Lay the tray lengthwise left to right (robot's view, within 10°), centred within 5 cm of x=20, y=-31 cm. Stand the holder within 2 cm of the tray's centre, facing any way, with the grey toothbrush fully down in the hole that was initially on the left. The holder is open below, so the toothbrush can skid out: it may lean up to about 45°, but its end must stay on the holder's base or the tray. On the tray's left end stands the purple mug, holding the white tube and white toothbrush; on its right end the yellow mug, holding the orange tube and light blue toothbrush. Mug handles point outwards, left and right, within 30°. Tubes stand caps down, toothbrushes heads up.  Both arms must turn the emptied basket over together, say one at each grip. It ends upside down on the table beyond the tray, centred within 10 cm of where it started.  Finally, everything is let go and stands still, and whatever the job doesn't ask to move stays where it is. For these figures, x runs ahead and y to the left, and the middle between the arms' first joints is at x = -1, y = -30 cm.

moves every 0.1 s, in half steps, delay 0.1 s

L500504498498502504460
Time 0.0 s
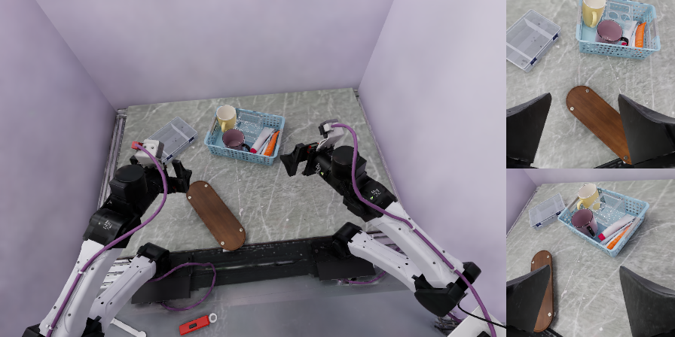C563 R528662348450526582585531542089 L441666338524539589597486480088

L500508496498504506460
L501518488495512516460
L501524484492518524483
L504532476490528531488
L508536472488534537500
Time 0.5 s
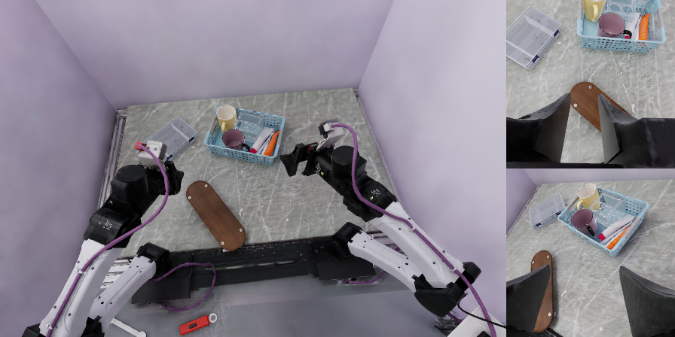C563 R528662348450526582585531542089 L441669337524543587597492477036

L510538469487540541500
L512536467487542541500
L512532467489544541500
L510528469489546539500
L510526469492546538500
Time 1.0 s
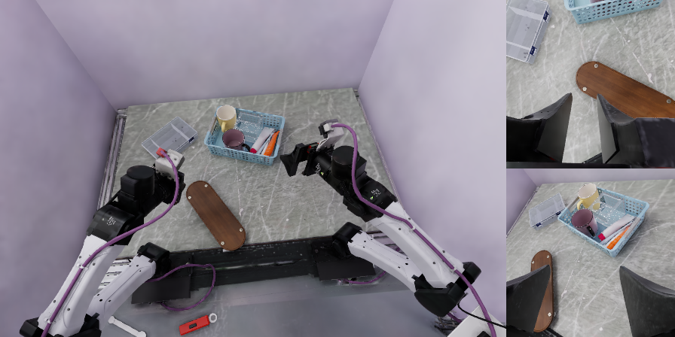C563 R528662348450526582585531542089 L442677332530557576589511457034

L510524469492548538500
L512522469492550536500
L512522469494550534500
L512522471494550532500
L512522469494552530500
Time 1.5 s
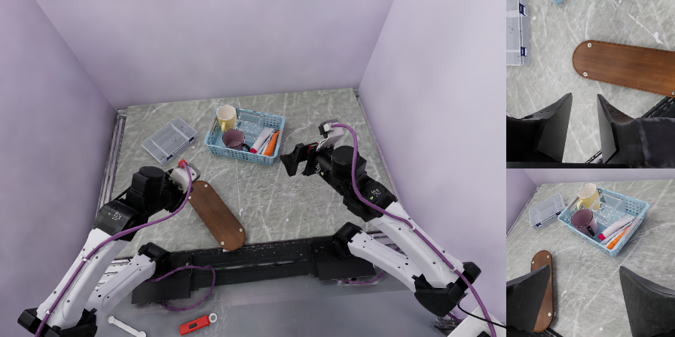C563 R528662348450526582585531542089 L443685327534570563571525434034

L512526469492552530500
L512530467490552529500
L512532465490554529500
L512536465490554529500
L510538465490554527500
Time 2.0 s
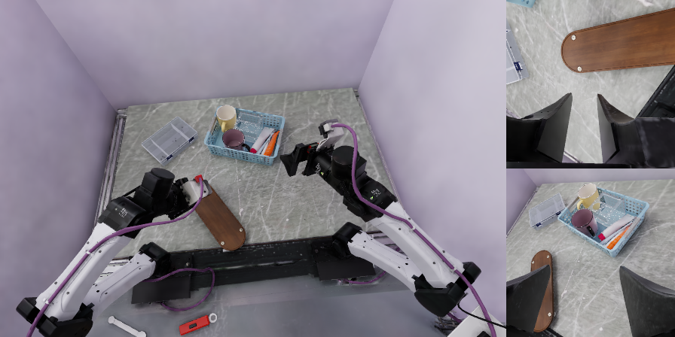C563 R528662348450526582585531542089 L445690322537579549543532416034

L508540464488552525500
L506542462486554523500
L509540460486554523500
L511542459487556521500
L511544457487558521500
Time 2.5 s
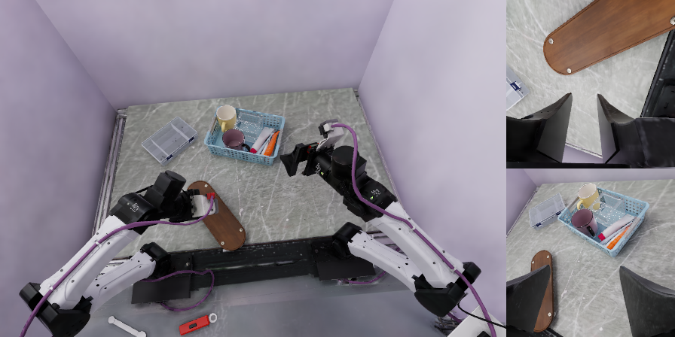C563 R528662348450526582585531542089 L447697317535588533511531405034

L509544458485558519500
L509542458485558519500
L509542458483560519500
L509544456483560517500
L507544454483560515500
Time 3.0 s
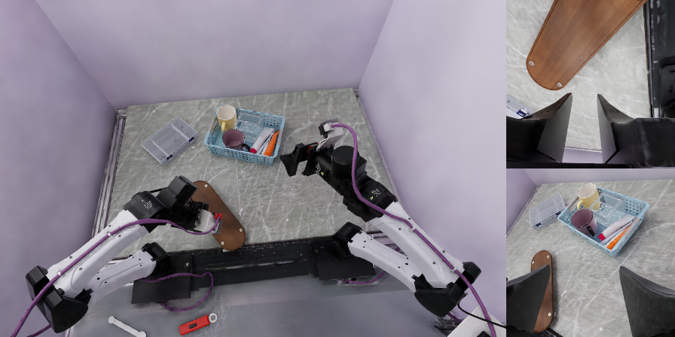C563 R528662348450526582585531542089 L449705312532594516476524406034

L507544452483560515500
L507542452481560513500
L507542452479560513500
L505540454479556511500
L505536454479550509500
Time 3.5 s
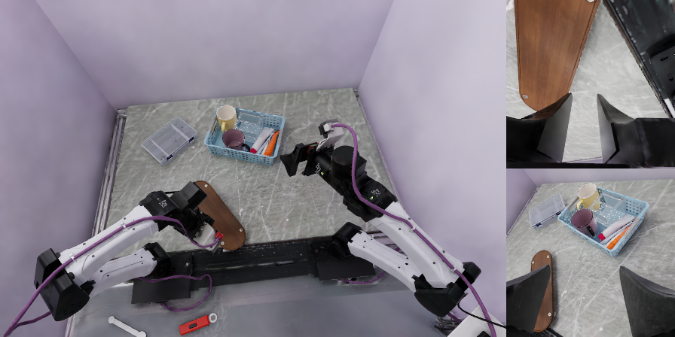C563 R528662348450526582585531542089 L451713307525597499445513418034

L503530458482544507500
L500524462482534505500
L498520466484528505500
L498518466484524505500
L498518468484522505500
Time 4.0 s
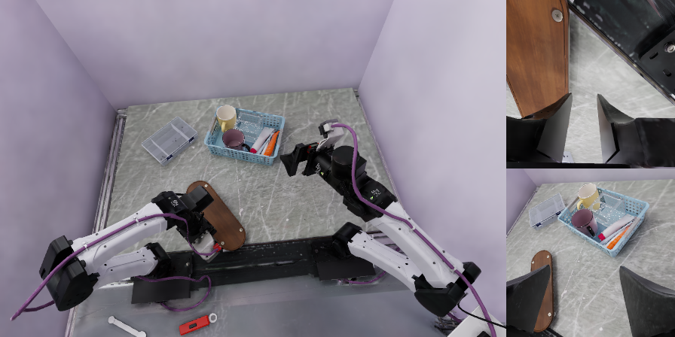C563 R528662348450526582585531542089 L452718303519597488428506431034

L496516468484516505500
L494516470486514505500
L494510474488510503500
L496506476488506501500
L497502480490504499500
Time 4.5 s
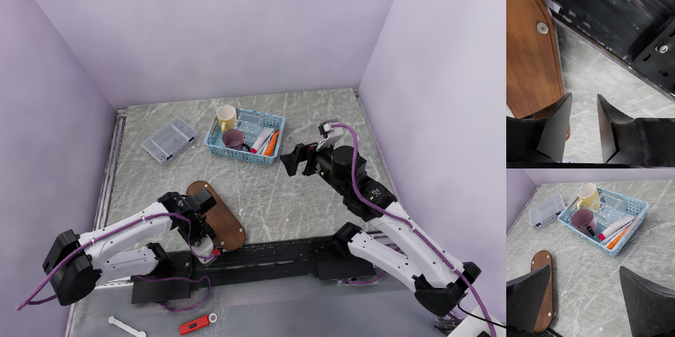C563 R528662348450526582585531542089 L451720301515597483422501437034

L497502480490502499500
L497502482490502501500
L495502482490502501500
L497502484492502501500
L497500486494502502500
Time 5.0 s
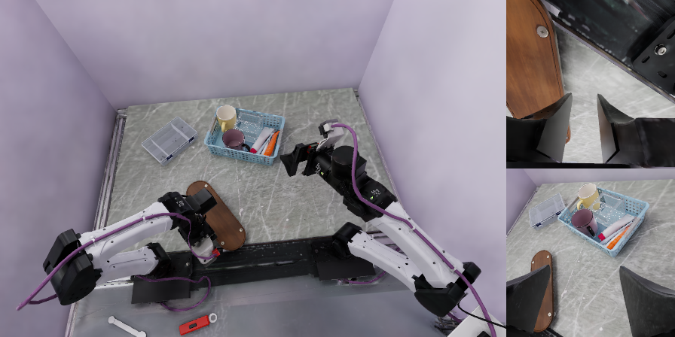C563 R528662348450526582585531542089 L452720300516597481422501438034

L495500488
L493500492
L494500494
L494500498
hold
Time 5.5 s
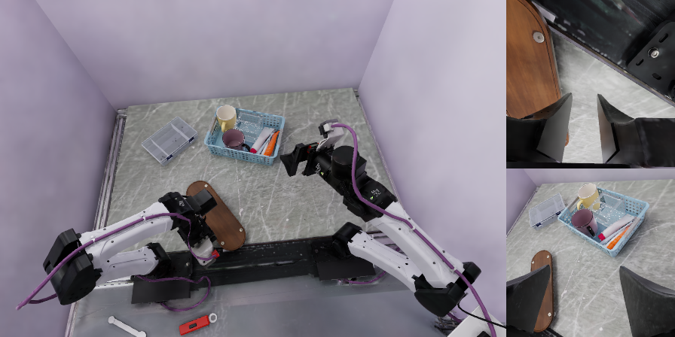C563 R528662348450526582585531542089 L452720299515597479421499438034

hold
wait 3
L507502508504500496500
L515504515506500492500
L521522519507500490500
L527538524509500489500
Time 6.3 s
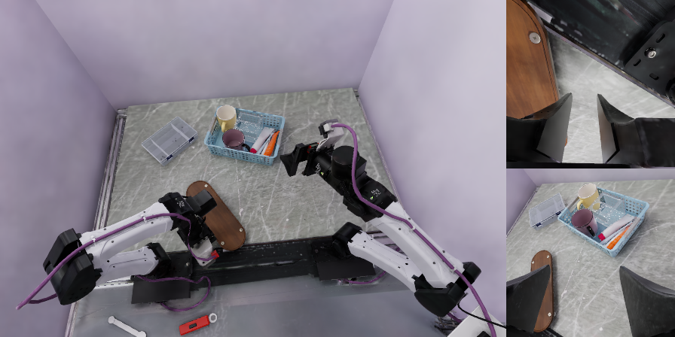C563 R528662348450526582585531542089 L451721298515597478421498438034

L521550517506500494500
L515552513502500498500
L527534520502490496500
L536520528504480496500
L554506536506472494500
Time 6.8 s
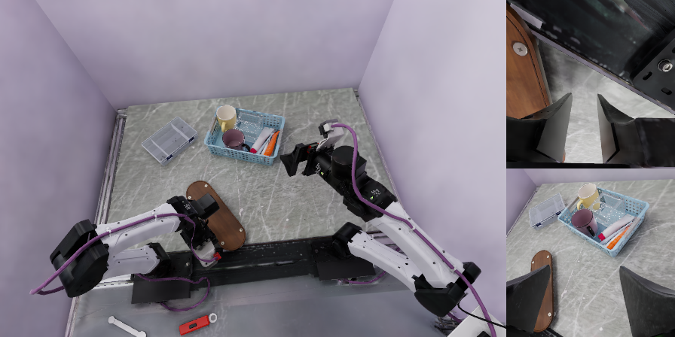C563 R528662348450526582585531542089 L451729298513596477422496438034

L566500538506464494500
L577492545508460493500
L585488550509458491500
L587488554511454491500
L589488558511454491500
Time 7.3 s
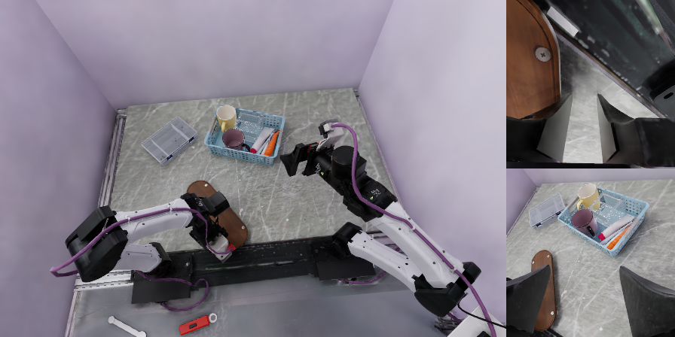C563 R528662348450526582585531542089 L458732301514596477434492425034

L588488562511452491500
L584486563513454491500
L569488554513464491500
L559488552513470491500
L553488549513476491500
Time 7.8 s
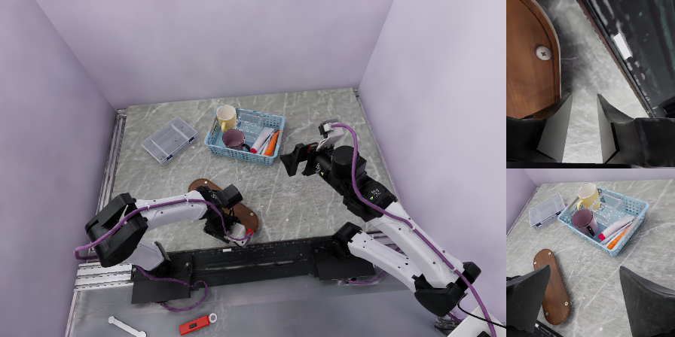C563 R528662348450526582585531542089 L468732306518597481452491413034

L551488551515478491500
L551488551515480491500
L547488551515480491500
L541488547514486493500
L541488547515488491500
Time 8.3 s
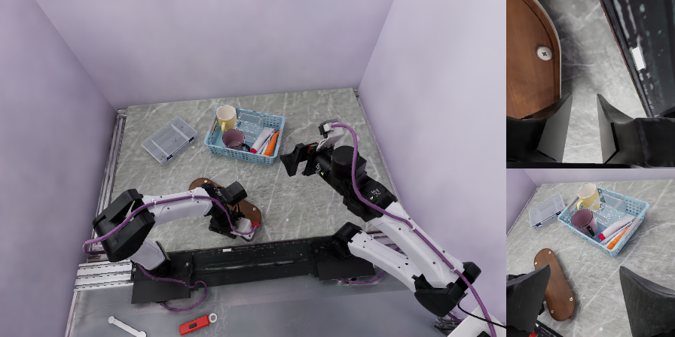C563 R528662348450526582585531542089 L471732309519597482461491408034

L541488545515490491500
L543488547515490491500
L541488545515492491500
L537488542515494491500
L534488538515494491500
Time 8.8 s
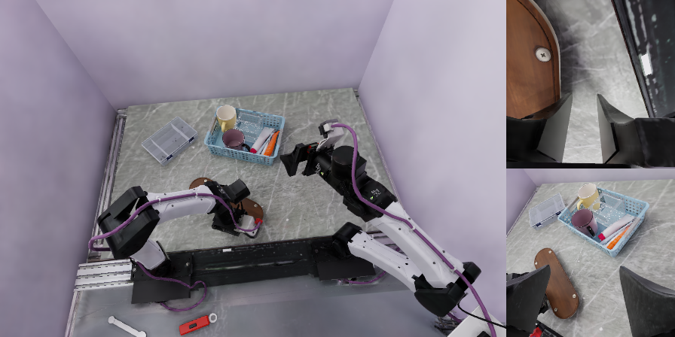C563 R528662348450526582585531542089 L473732311519597483463491407034

L532488536514494493500
L532488536514494493500
L532488536514496493500
L526490534512496493500
L517494523508498495500
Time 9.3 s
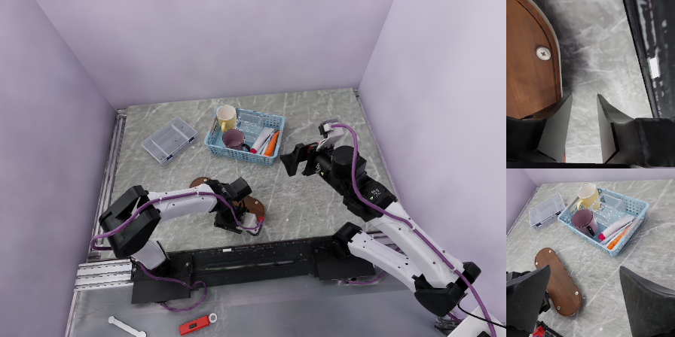C563 R528662348450526582585531542089 L476731313521597487465495407034

L507498510
hold
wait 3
L502500504504498498500
L503500510506496498500
L499498512516492499500
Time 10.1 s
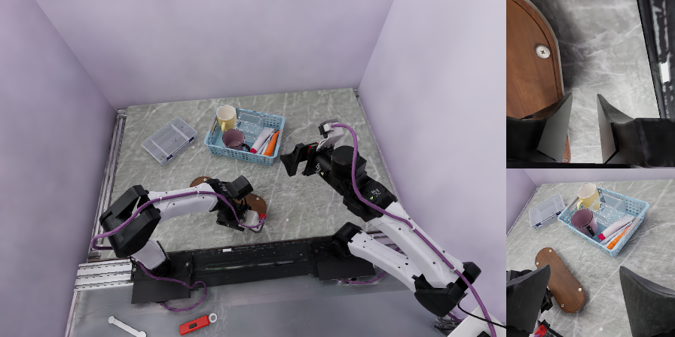C563 R528662348450526582585531542089 L478730316523597490466499406034

L495496512524490498500
L486492505538488496500
L476486496548490495500
L474480498553490493500
L478478507555490493500
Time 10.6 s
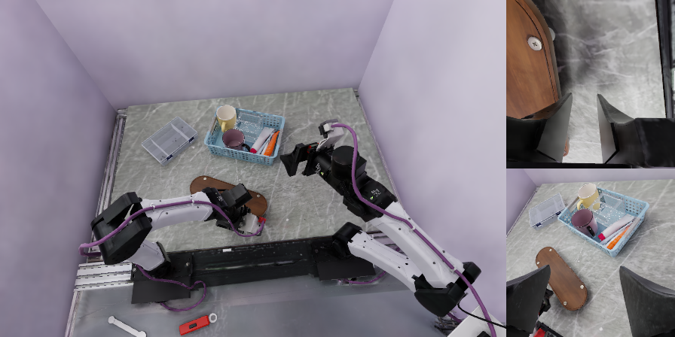C563 R528662348450526582585531542089 L477730317524597508469516406034

L477482519555488493500
L472486524557486494500
L472486528557486494500
L474482530557484492500
L478478531557484490500
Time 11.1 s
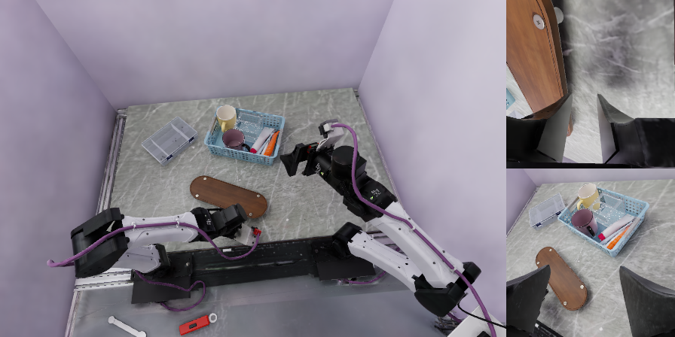C563 R528662348450526582585531542089 L474728318526589538472545415034

L478476531559484488500
L478474531559484484500
L480472531559484482500
L484474527559484480500
L486476523559484480500
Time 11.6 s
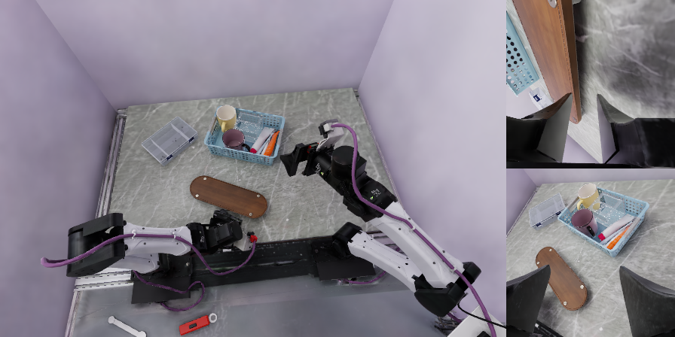C563 R528662348450526582585531542089 L471726321528572564477569432034

L485490517549488487500
L481500513538488494500
L481500511528490498500
L486496507522494497500
L480500505516496501500
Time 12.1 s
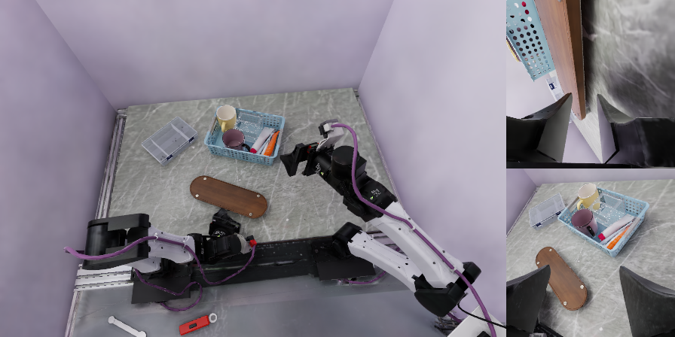C563 R528662348450526582585531542089 L470727323528555579481583448034

L476504502512498505500
L472508500509498509500
L472510498507498510500
L474506498507498508500
L476504500508498506500
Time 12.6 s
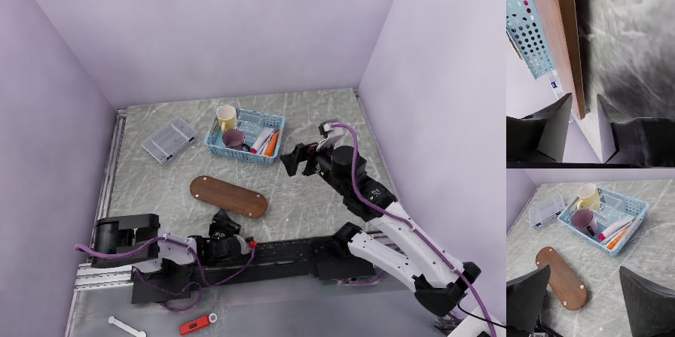C563 R528662348450526582585531542089 L470728323528553580481585451034

L476500500506498506500
L476500500506498506500
L476500500506498506500
L476500500506498506500
L480498501506498504500
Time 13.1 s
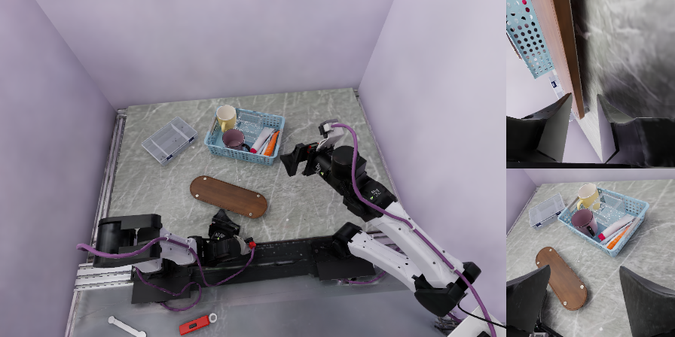C563 R528662348450526582585531542089 L469729322527553581480585451034

L488496501
L498494502
L502496502
L504496502
hold
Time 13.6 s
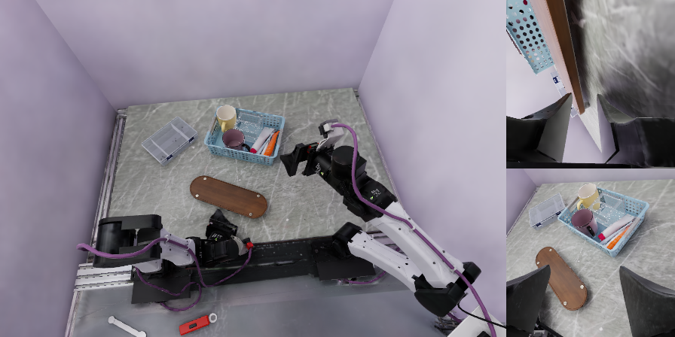C563 R528662348450526582585531542089 L467729323525551582478586453034

hold
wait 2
L506494502502498494500
L514490505505498488500
L519492511509496489500
L521498519511492489500
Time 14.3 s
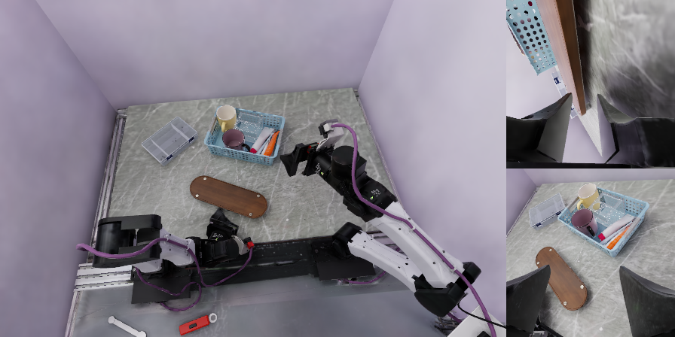C563 R528662348450526582585531542089 L468727323527549583481587454034

L519512523510496499500
L522520525508498505500
L524510534
L526502536
L524502528
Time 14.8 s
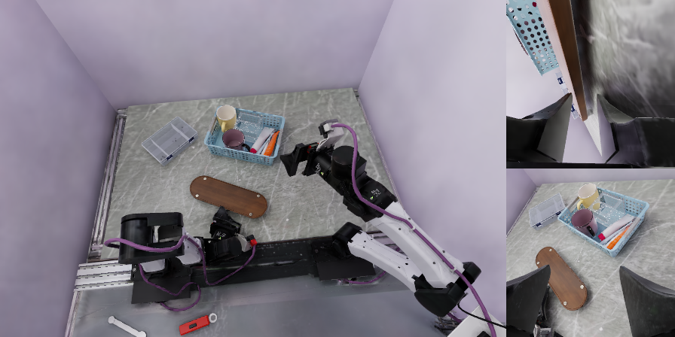C563 R528662348450526582585531542089 L469729327524545586481589459034

L527504524
L529504520496504498500
L527506522494504498500
L525508520494504500500
L521510519494502500500
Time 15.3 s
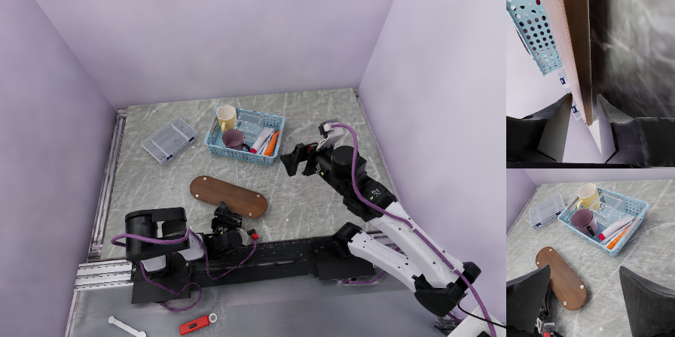C563 R528662348450526582585531542089 L470728331523543587482590460034

L519510519496500500500
L517512517
L517512511
L518510507494504498500
L520508505494504496500
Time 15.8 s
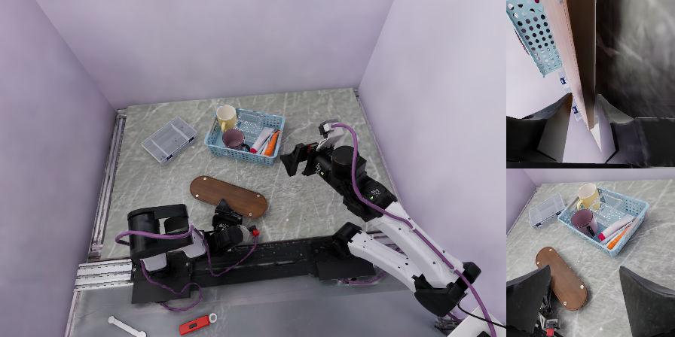C563 R528662348450526582585531542089 L470729333521544587482590460034

L520508505494504496500
L518508505496504496500
L516506505
L510506503
L506504500
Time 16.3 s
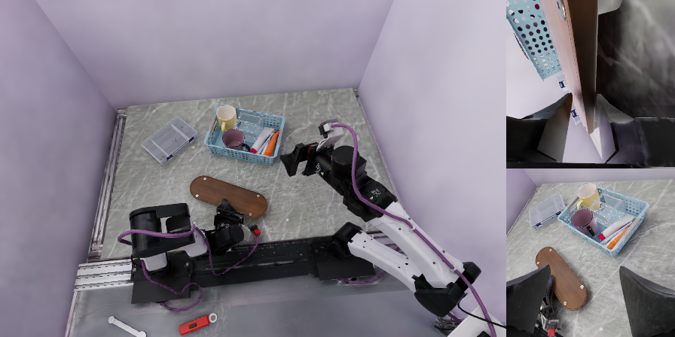C563 R528662348450526582585531542089 L472729333523544586483589459034

L502504498
hold
hold
L498504498
L498504498
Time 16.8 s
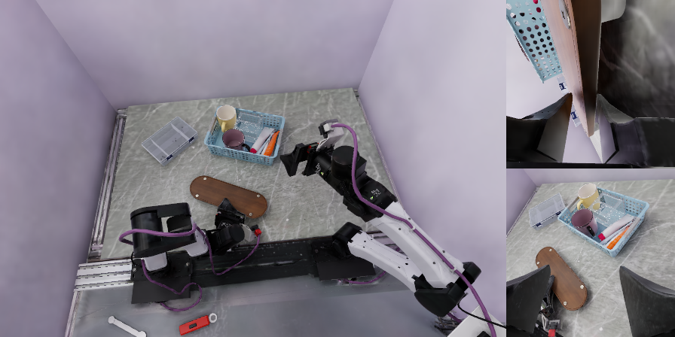C563 R528662348450526582585531542089 L473729334524544586483590459034

L496504498
L496504498
L496504498
L496502498
L496502498
L496502498498500504466
L496502500498500504466
L486506497495500512477
L476514494493500522477
L478494495493500522477
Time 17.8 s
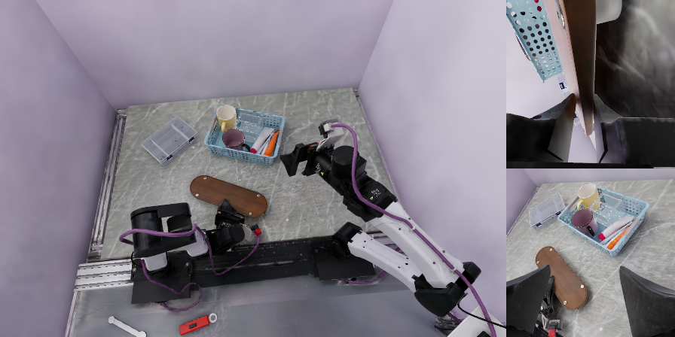C563 R528662348450526582585531542089 L473729334524544587484590459023

L478472495493500520490
L476458494491496515490
L474452494491488509479
L478466493489476511482
L481480489485466513486
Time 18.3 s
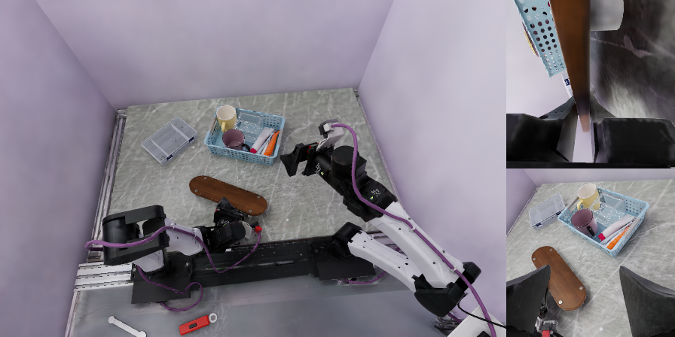C563 R528662348450526582585531542089 L473722334521547586484588456014

L501484490489456511487
L513482491493448510487
L530478494503444508487
L536472494509442509490
L540472497518450505490
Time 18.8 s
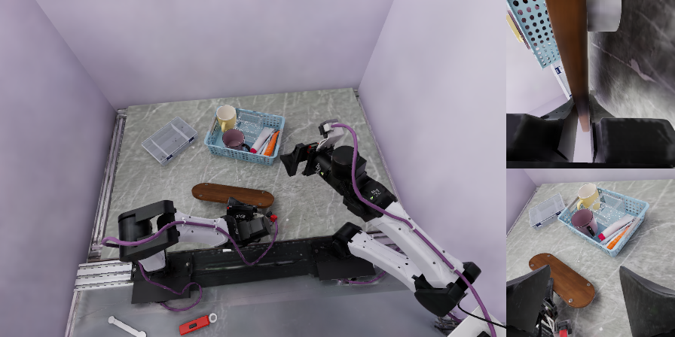C563 R528662348450526582585531542089 L480720333499555583493583445014

L538472496522458505490
L528470498522470505490
L524474502522478503490
L520478505520486501490
L522482507518492499490
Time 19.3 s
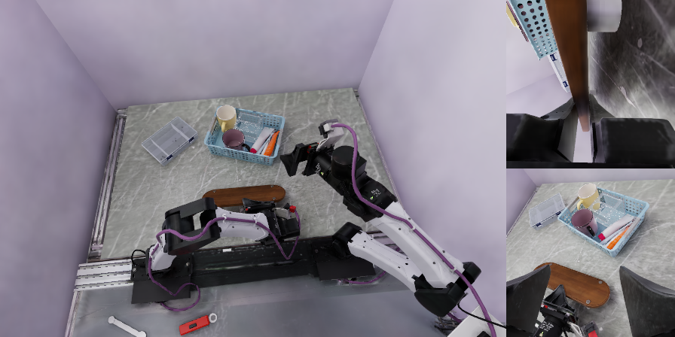C563 R528662348450526582585531542089 L491720333480552583505585448014

L524482508518496499490
L524482506516498499490
L520488505514500499490
L518492505512500499490
L516498505510500499490
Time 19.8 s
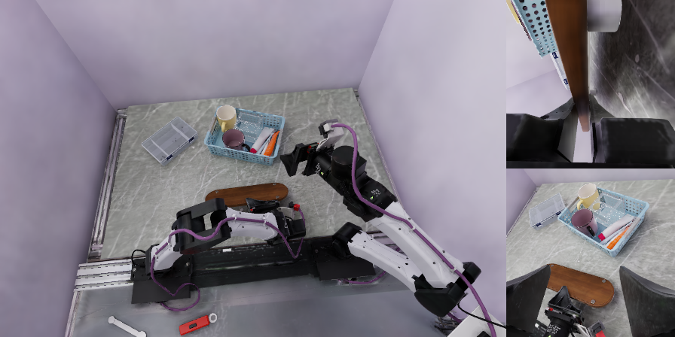C563 R528662348450526582585531542089 L494721333477548585506587452014

L516500505510500499490
L512502503508502499490
L508504501506502500490
L506504500
L506504500
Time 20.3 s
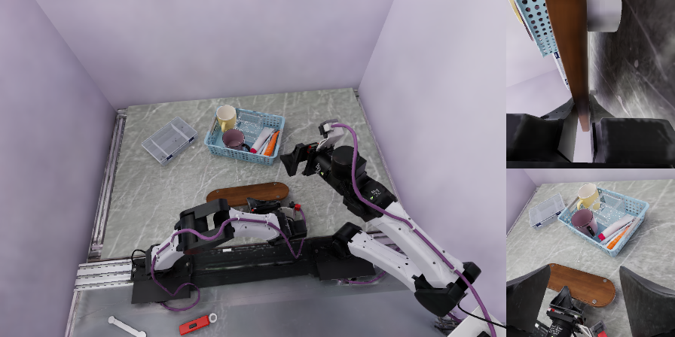C563 R528662348450526582585531542089 L494721334477546586506589454014

L506502500
L506502500
L506502500
L506502500
L504502500
hold
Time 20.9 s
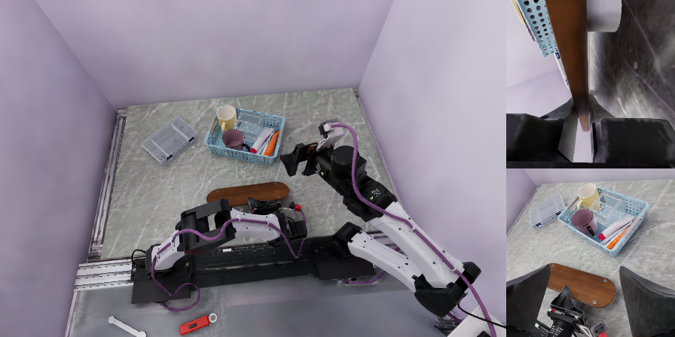C563 R528662348450526582585531542089 L495721334477544587506589456014

hold
hold
L502502498500500498521
L504502498500500498521
L504510496500500496520
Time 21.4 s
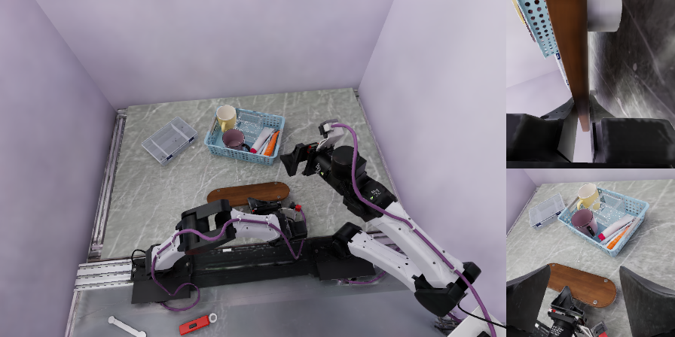C563 R528662348450526582585531542089 L495722334478545587506589455023

L500510498
L496516496
L493524492
L487524485504496504500
L483520483504496506500
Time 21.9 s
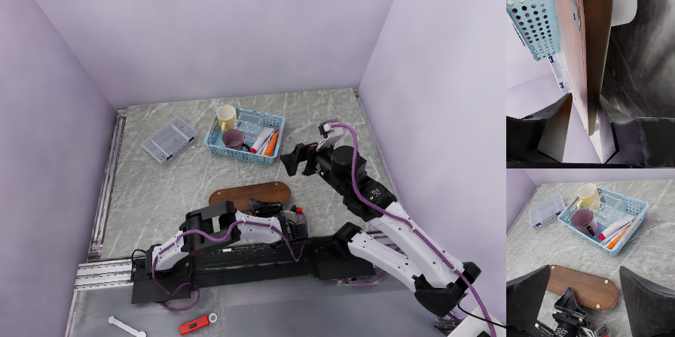C563 R528662348450526582585531542089 L497727332479546586508589454034

L479506477504494506500
L478496471502492504500
L481492457500494506500
L485488447499494510500
L493474449498496506500
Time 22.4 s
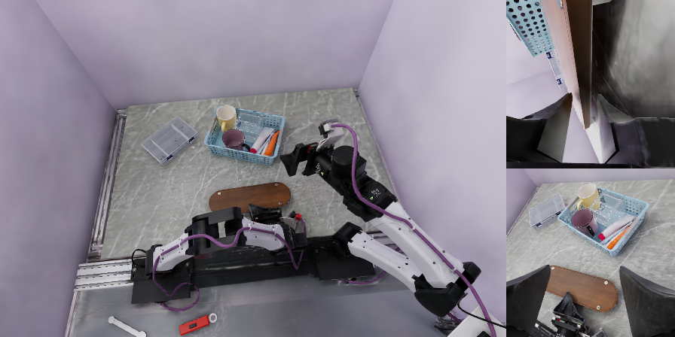C563 R528662348450526582585531542089 L496729328478544587506590456034

L499460456496498504500
L483440489494494496500
L469422520493492490500
L447410543493486484500
L428406556495484482500
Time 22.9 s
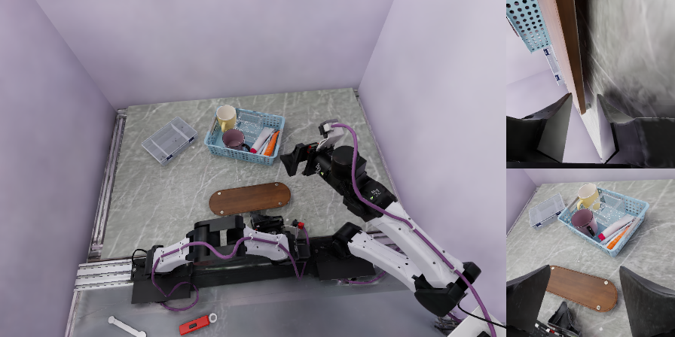C563 R528662348450526582585531542089 L496727321478548585507588453034

L424418561495482484500
L420438555495478482500
L421450551493474478500
L437460542494470470500
L454466537494468464500
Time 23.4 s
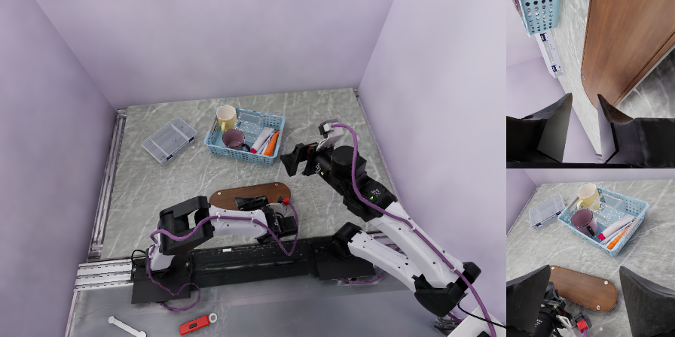C563 R528662348450526582585531542089 L483716331473554580524584451034

L472474530495468460500
L478482527495468456500
L482482527497466454500
L484478529499462450500
L486476529499462448500
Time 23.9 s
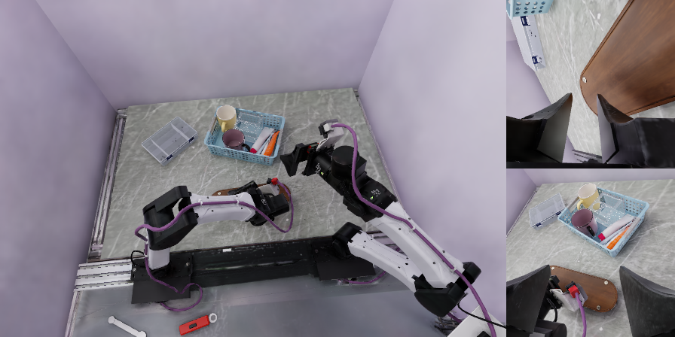C563 R528662348450526582585531542089 L479716337472564572549574454034

L488476529499462448500
L490474529501462448500
L492472530503462448500
L492474530503464448500
L492474532503464448500
